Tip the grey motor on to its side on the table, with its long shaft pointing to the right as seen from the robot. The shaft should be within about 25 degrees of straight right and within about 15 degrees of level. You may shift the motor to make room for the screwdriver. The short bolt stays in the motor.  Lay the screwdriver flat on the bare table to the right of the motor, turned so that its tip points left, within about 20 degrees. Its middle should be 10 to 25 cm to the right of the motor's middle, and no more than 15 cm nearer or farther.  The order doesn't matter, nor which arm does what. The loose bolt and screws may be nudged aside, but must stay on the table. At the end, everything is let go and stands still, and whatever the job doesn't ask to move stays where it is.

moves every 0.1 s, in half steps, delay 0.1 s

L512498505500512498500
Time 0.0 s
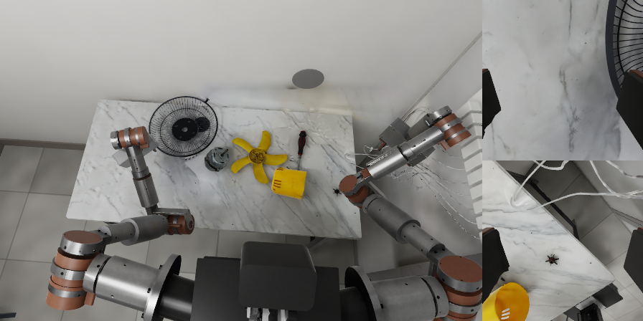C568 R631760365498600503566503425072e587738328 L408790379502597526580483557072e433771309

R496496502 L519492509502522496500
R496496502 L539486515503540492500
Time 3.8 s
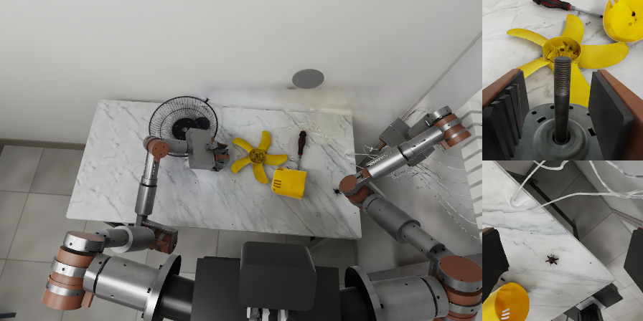C568 R631760365498600503566503425072e587738328 L488785380583553514517500401036e415779301

L500504498500502502464
L500500500500500502485
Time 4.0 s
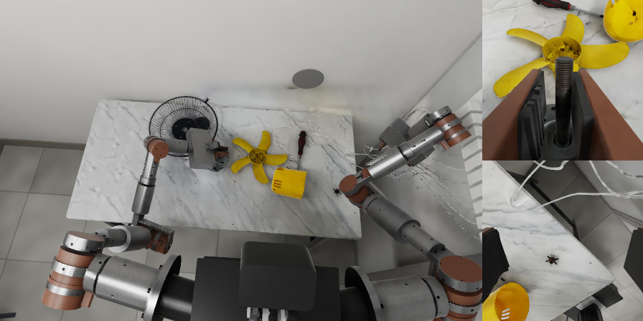C568 R631760365498600503566503425072e587738328 L488785380583554513516500401009e413779302

L502500500500500500492
L500500500500500500492
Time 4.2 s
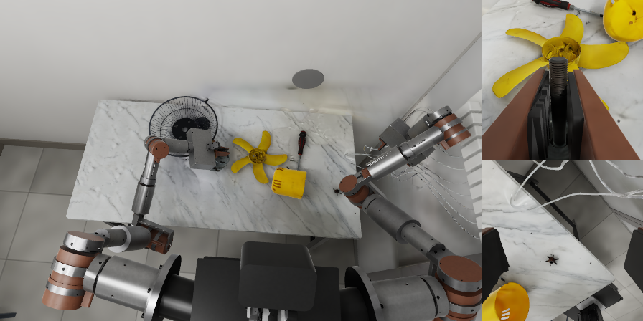C568 R631760365498600503566503425072e587738328 L488785380583554513516500401009e413779302

L500500500500500500492
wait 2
L500494500
L502486498
L495482490498504498492
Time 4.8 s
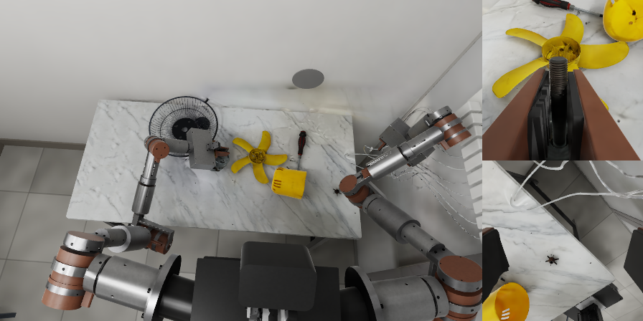C568 R631760365498600503566503425072e587738328 L487786380583555513516499401009e413779302

L487480487498508498492e471496514
L474484476494514498492e459494519
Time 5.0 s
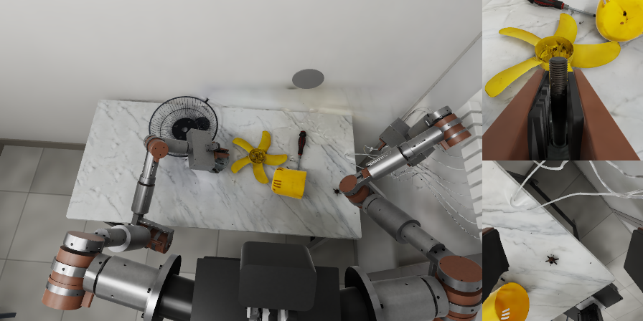C568 R631760365498600503566503425072e587738328 L487784378583554509512497401009e411778303

L461490463492520499492
L453494455490524499492
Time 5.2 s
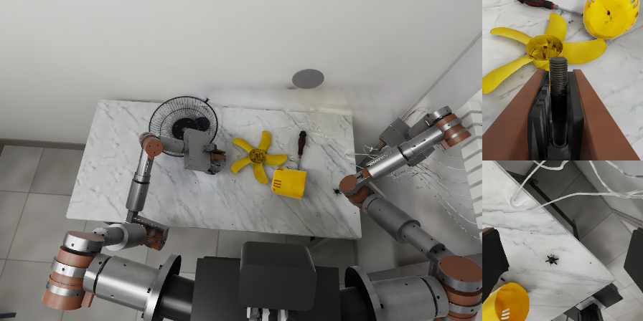C568 R631760365498600503566503425072e587738328 L482783373584554500504494400009e406777305

L446498450488528499492
L444502446484532503492
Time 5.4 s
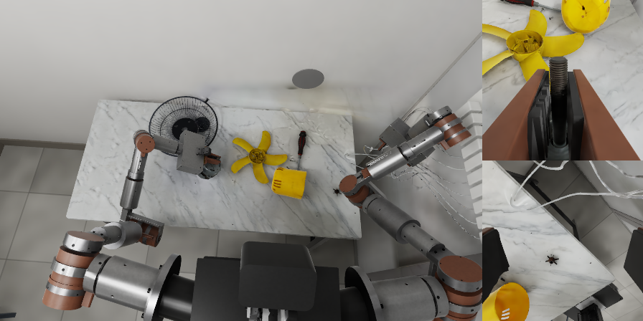C568 R631760365498600503566503425072e587738328 L477782367584553488493489401009e401776308

L446504444482536505492
L454510447481536513492
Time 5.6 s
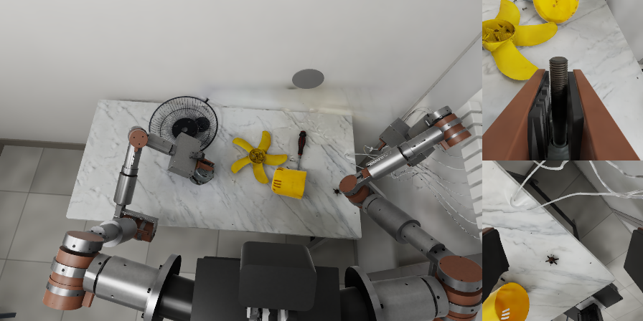C568 R631760365498600503566503425072e587738328 L471783360580554472479482404009e397774312

L464514450481536521492
L479518455480534526492
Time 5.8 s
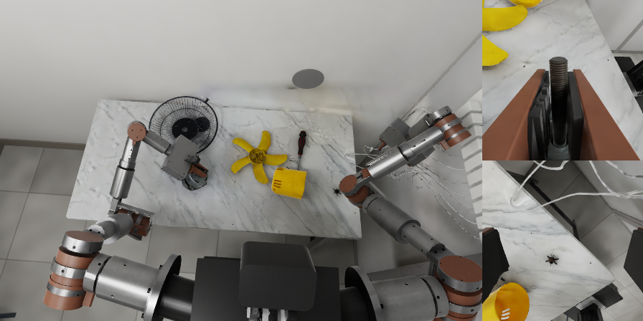C568 R631760365498600503566503425072e587738328 L466785354570557457467472410009e395771317

L487522461478532532492
L504526472480530535492
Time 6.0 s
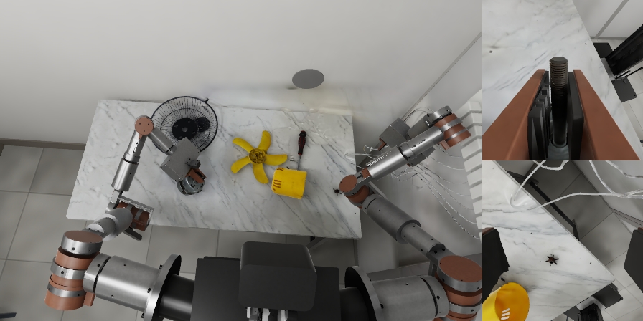C568 R631760365498600503566503425072e587738328 L464788349557560444460461417009e397767323

L519528483481526539492
L525528488485520539492
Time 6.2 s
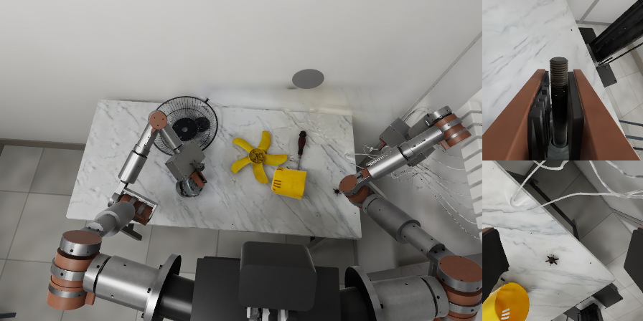C568 R631760365498600503566503425072e587738328 L467790348542563435459450424009e402763329

L527528492489516541492
L526526494493510541492
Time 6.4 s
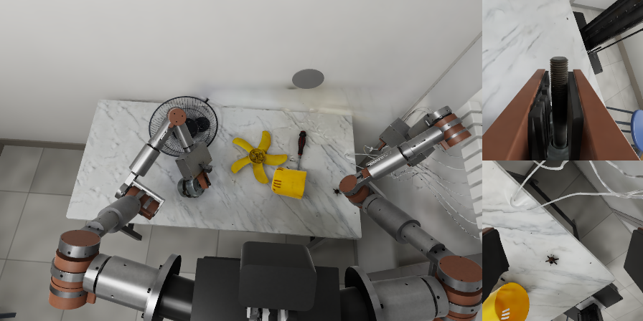C568 R631760365498600503566503425072e587738328 L470793347528565430464439429009e409759334

L524524498497506538492e547460537
L522524498500504534492e540464529
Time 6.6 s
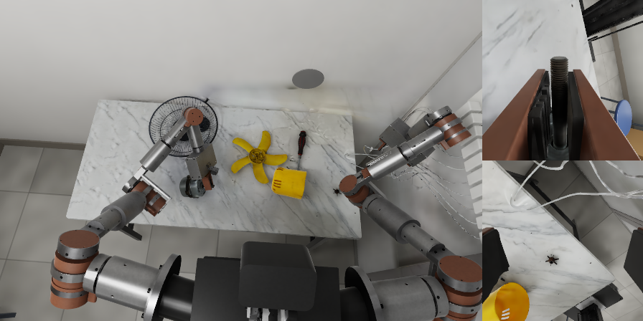C568 R631760365498600503566503425072e587738328 L472796346516568428473433431009e414755337

L516526499502502534492
L514520499502502526492
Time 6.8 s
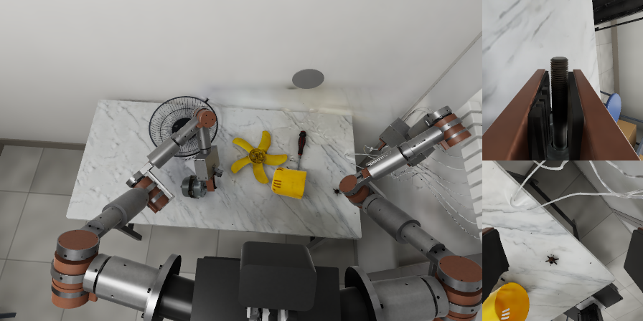C568 R631760365498600503566503425072e587738328 L473800346506570428482430431009e419752339

L512516499502502522492
L508510499501500516492
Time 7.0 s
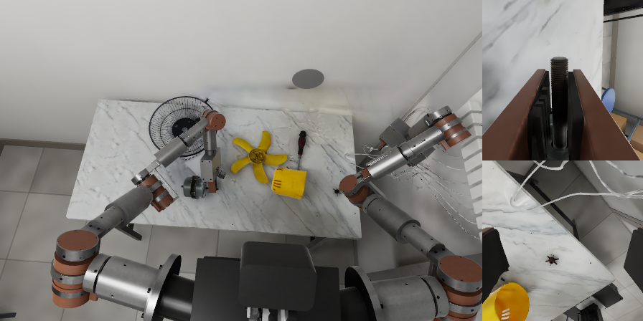C568 R631760365498600503566503425072e587738328 L474801346501570429486429431009e422750340

L504504500501500510492
L504502500e501488510
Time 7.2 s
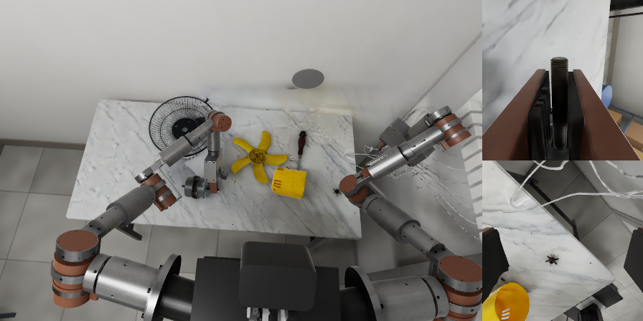C568 R631760365498600503566503425072e587738328 L474802346497570429490429430009e425748341

Le495492508
hold
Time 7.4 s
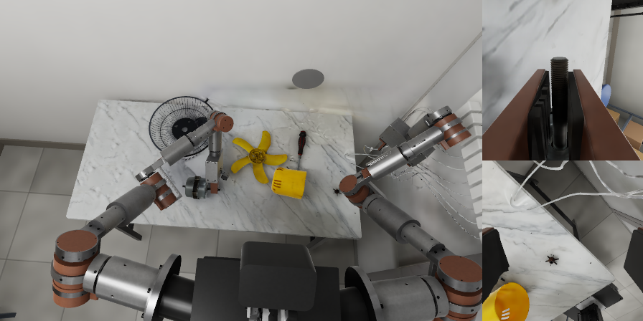C568 R631760365498600503566503425072e587738328 L475802345496570429491429430009e425748342

hold
hold
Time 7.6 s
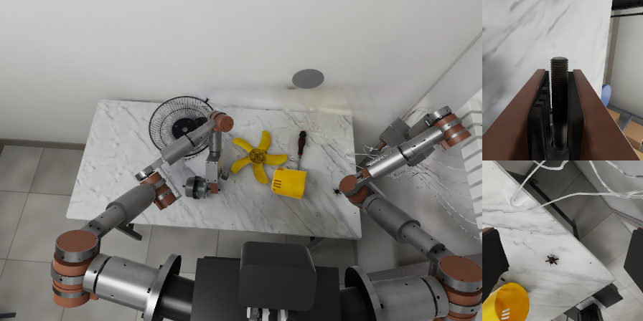C568 R631760365498600503566503425072e587738328 L475802345496570429491429430009e425747342

hold
hold
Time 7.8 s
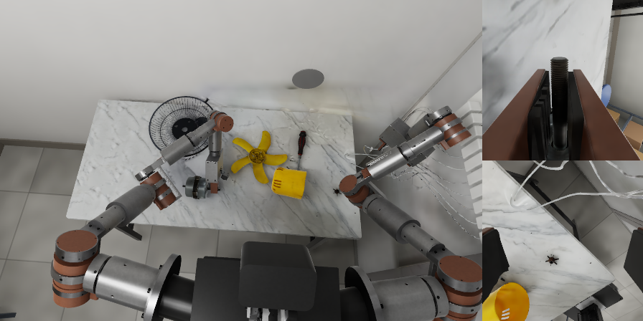C568 R631760365498600503566503425072e587738328 L475802346496570429491429430009e425747342

L500500500500500500528
L500500500500500500528
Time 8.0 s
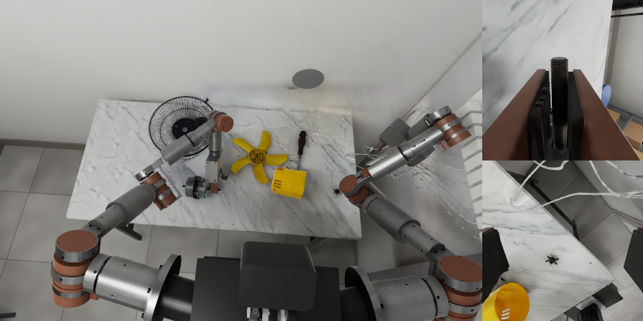C568 R631760365498600503566503425072e587738328 L475802346496570429491429430023e425747342

L503486514500500500513
L506474526
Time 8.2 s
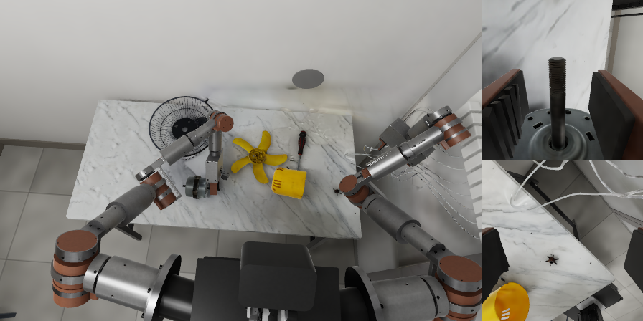C568 R631760365498600503566503425072e587738328 L475801347496570429491429430037e426746343

L510448551506500500500
L509428572510500499500
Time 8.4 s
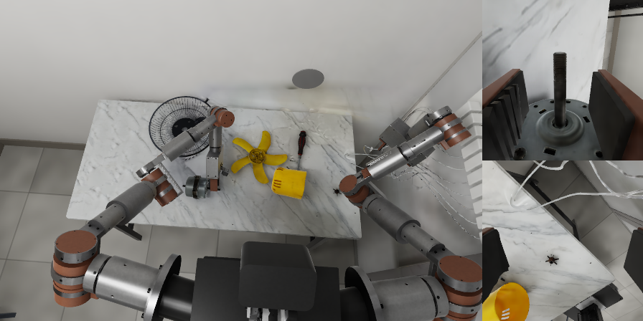C568 R631760365498600503566503425072e587738328 L475797352496571430492430429037e428740346

L475418574518500499528
L441416572524500498528
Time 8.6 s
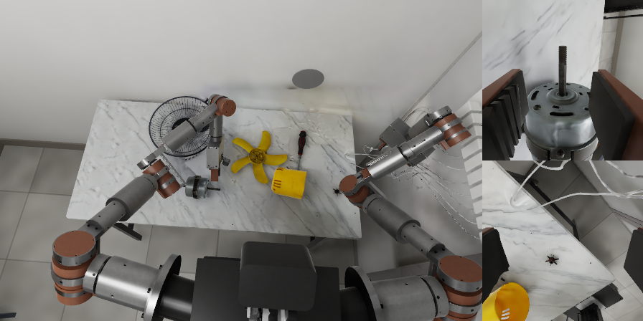C568 R631760365498600503566503425072e587738328 L475790358496574433490433426046e428736348

L414430560526500498516e402482527
L401440547528500498507e385486520
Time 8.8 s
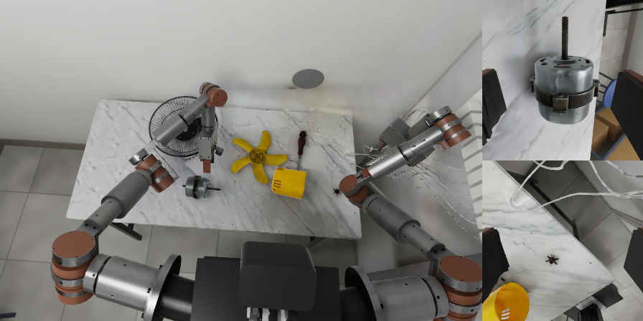C568 R631760365498600503566503425072e587738328 L468781365497580440490440421067e420733351

L404454537526500498500
L418462530522500498500
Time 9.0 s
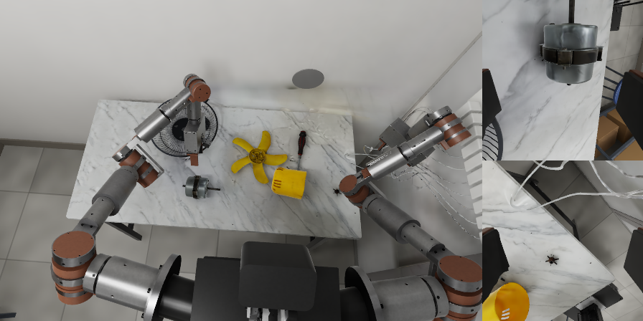C568 R631760365498600503566503425072e587738328 L455774371498587451490451413071e406731353

L443478520512500501500
L469488510506500500500e454476507
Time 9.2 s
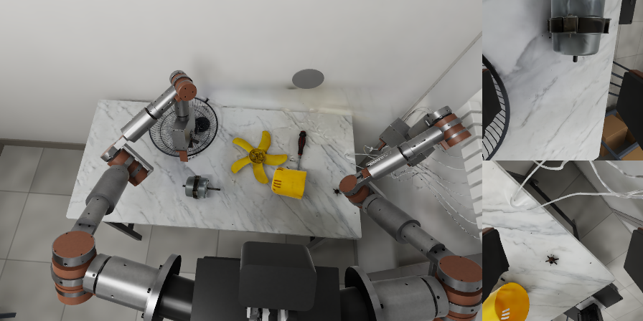C568 R631760365498600503566503425072e587738328 L448771373498590456490456411071e400730354

L488494503e468478506
L492500503
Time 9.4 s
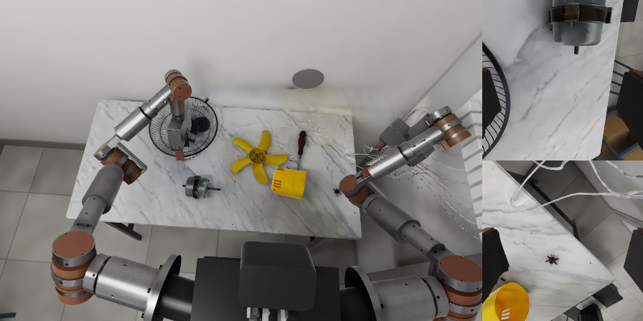C568 R631760365498600503566503425072e587738328 L447770374498590457489457411071e397729354

hold
hold
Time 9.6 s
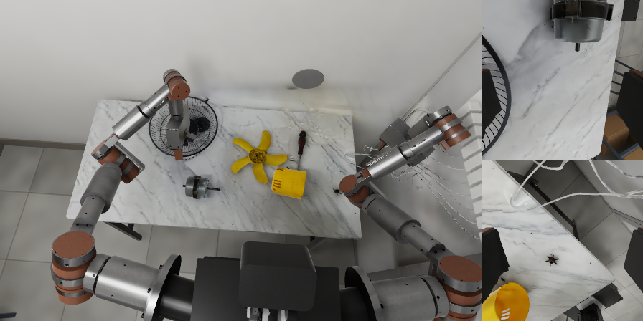C568 R631760365498600503566503425072e586738328 L447770374498590457489457411071e396728354

hold
R487506509500496500500
R471510516502492500500
R444520530504484498500e448494478
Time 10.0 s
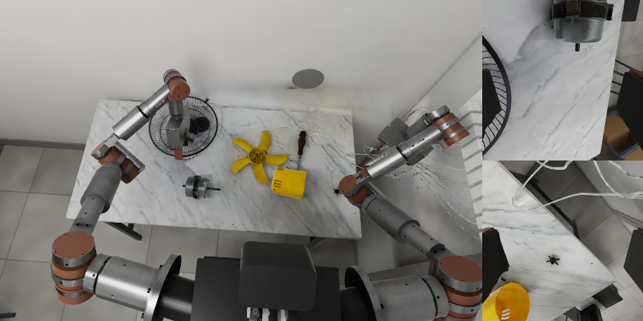C568 R628760367498600504568504427072e583738327 L447770374498590457489457411071e396728354

R423528544506478496500e440498470
R407532549506472498500
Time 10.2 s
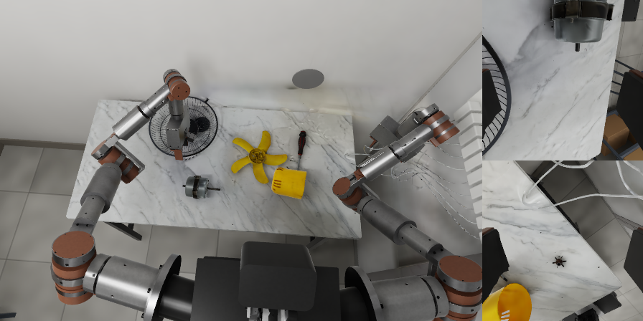C568 R620763372499600506574505432072e578738324 L447770374498590457489457411071e396728354

R403534551506470498500
R401534551504472496500
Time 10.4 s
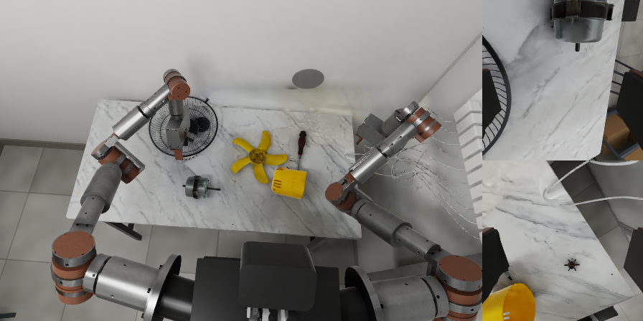C568 R610767378500600509581505441072e573738321 L447770374498590457489457411071e396728354

R402534553504472496500e496526476
R402536553506470496500e511530483
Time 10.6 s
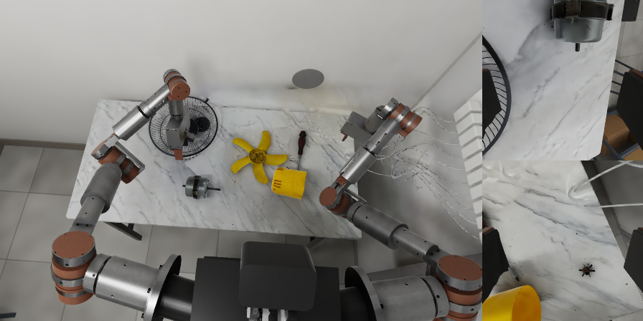C568 R598770384500599511587505451072e571740318 L447770374498590457489457411071e396728354

R408538553506470494500
R405534551504472494500
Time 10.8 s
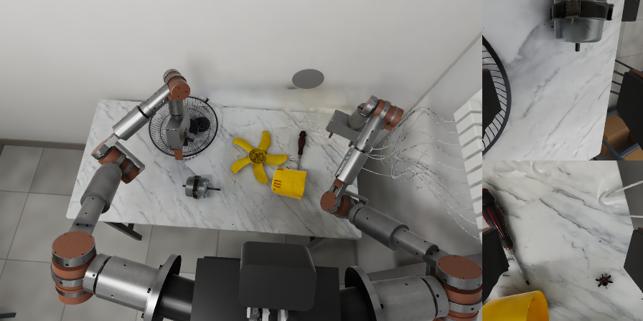C568 R589775390502599513592504461072e571741317 L447770374498590457489457411071e396728354

R403532551504474494500e508502503
R417526544504476494500e521504511
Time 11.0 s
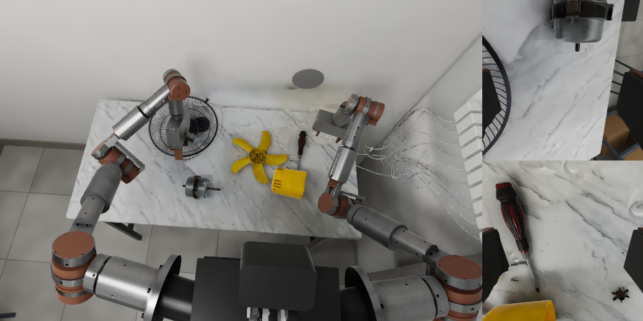C568 R577779396502599514595503470072e571741317 L447770374498590457489457411071e396728354

R439524538504478494500
R458516525504488496500
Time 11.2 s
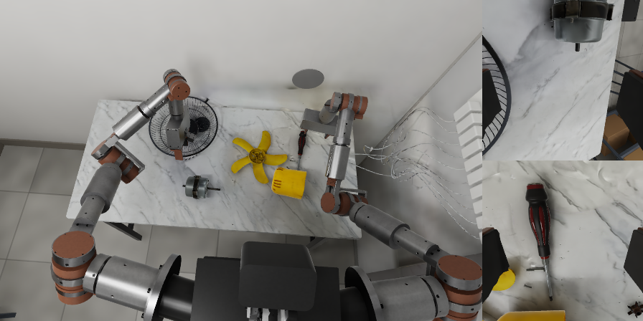C568 R570782400503599516598500479072e572741317 L447770374498590457489457411071e396728354

R475508512502494498500e523504510
R488504507e527508512
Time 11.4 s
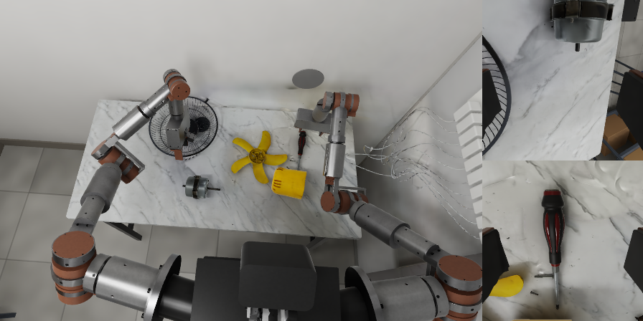C568 R566782401503598517598501481072e573741318 L447770374498590457489457411071e396728354

R502500504
hold
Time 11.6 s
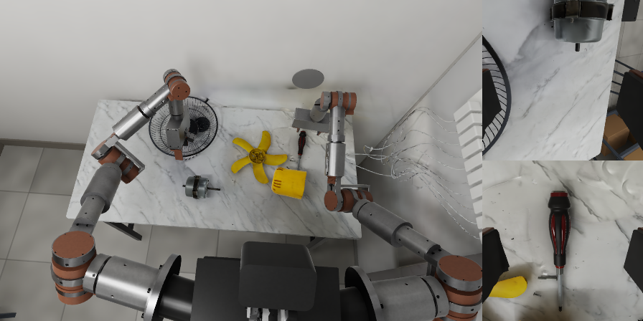C568 R567783402503598517598500482072e574741319 L447770374498590457489457411071e396728354

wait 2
R496518496500500500494
R494534494500500500494
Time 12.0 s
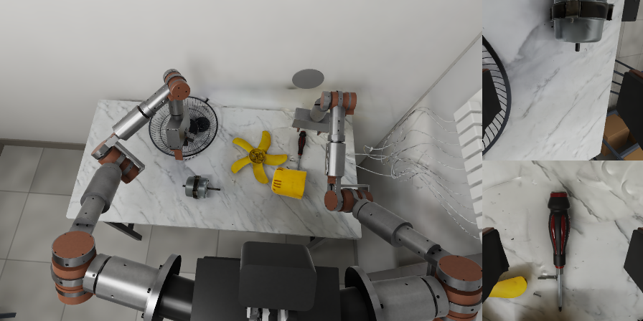C568 R567783402504598518598500481068e574742319 L447770374498590457489457411071e396728354

R492554497500500500490e526530494
R492568499500500500491e536534495
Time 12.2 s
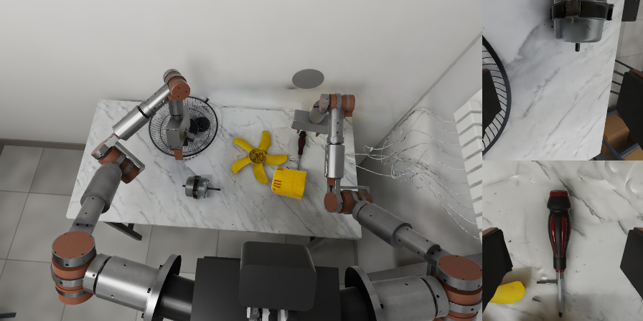C568 R564788402503598518598501482062e576744318 L447770374498590457489457411071e396728354

R500572500498498498491
R500570502498500498493
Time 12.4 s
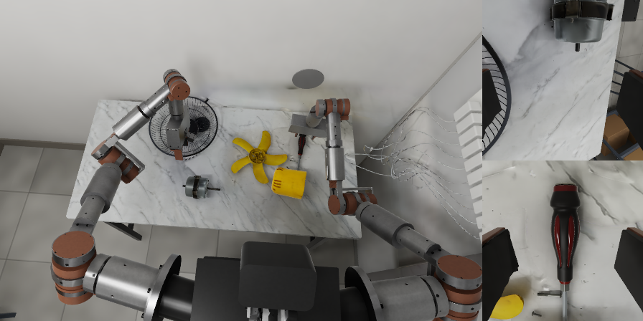C568 R565796402503598518598500482056e579747317 L447770374498590457489457411071e396728354

R500558504
R500548502e528514502
